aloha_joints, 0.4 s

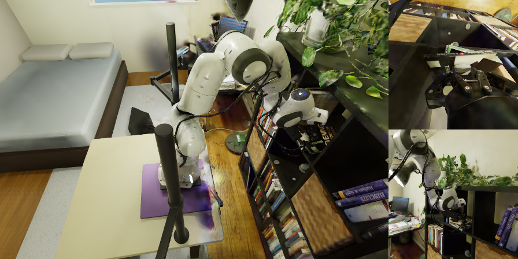R joints 8 18 -2 -133 1 184 -1, 647 65 414, 52 6 -85, -10 100 1, 53. Camera -35 -528 1156, 8 69 -72, 99 -12 0
[0.140, 0.306, -0.040, -2.321, 0.019, 3.204, -0.015, 0.60]

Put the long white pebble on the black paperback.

[0.137, 0.314, -0.037, -2.313, 0.019, 3.207, -0.013, 0.14]
